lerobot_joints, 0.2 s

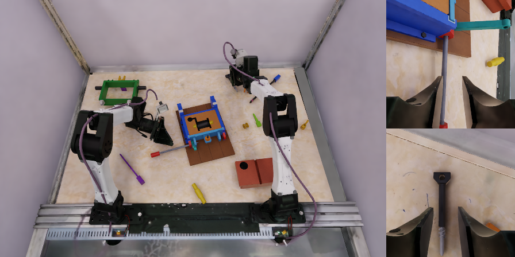R joints 8 140 110 -3 -10 -9, 642 -198 45, 79 28 -54, 34 -94 1, 31. L joints -10 114 66 -41 69 39, 285 103 60, -14 -92 -36, -67 -18 72, 25. Camera -159 -17 945, 49 3 -87, 0 -100 -3
{"right_j1.pos": 7.6, "right_j2.pos": 140.4, "right_j3.pos": 110.2, "right_j4.pos": -3.1, "right_j5.pos": -10.5, "right_j6.pos": -8.5, "right_grip.pos": 36, "left_j1.pos": -9.6, "left_j2.pos": 113.8, "left_j3.pos": 66.4, "left_j4.pos": -41.2, "left_j5.pos": 68.9, "left_j6.pos": 38.6, "left_grip.pos": 29}

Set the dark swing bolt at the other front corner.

{"right_j1.pos": 8.2, "right_j2.pos": 142.6, "right_j3.pos": 112.1, "right_j4.pos": -6.2, "right_j5.pos": -9.9, "right_j6.pos": -9.1, "right_grip.pos": 37, "left_j1.pos": -9.6, "left_j2.pos": 113.8, "left_j3.pos": 66.4, "left_j4.pos": -41.2, "left_j5.pos": 68.9, "left_j6.pos": 38.6, "left_grip.pos": 30}
